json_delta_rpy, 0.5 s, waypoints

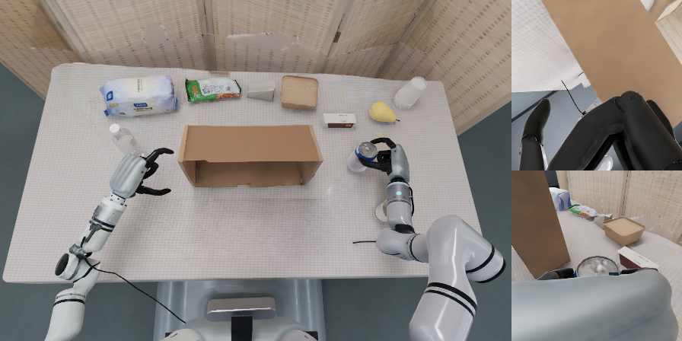R 516 -367 130, 55 74 -38, 80 -60 -2, 63, tips -2 93 127, -13 142 143, -18 80 87, -32 84 75, -49 86 65. L 416 208 181, 12 -93 -35, 83 -10 55, 96, tips 25 72 138, 39 155 144, 31 82 79, 47 86 69, 60 82 57. Camera 148 4 969, 33 -4 -94, 2 -100 4

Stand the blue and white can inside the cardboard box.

{"right": {"position": {"x": -129.3, "y": 142.5, "z": 0.0}, "rotation": {"roll": 1.5, "pitch": 8.8, "yaw": 8.8}, "grip": 0.37, "index": {"index_x": 0.0, "index_y": -0.1, "index_z": 0.0}}, "left": {"grip": 0.98, "thumb": {"thumb_x": -0.1, "thumb_y": 0.5, "thumb_z": -0.2}, "index": {"index_x": 0.1, "index_y": -0.6, "index_z": 0.1}}}
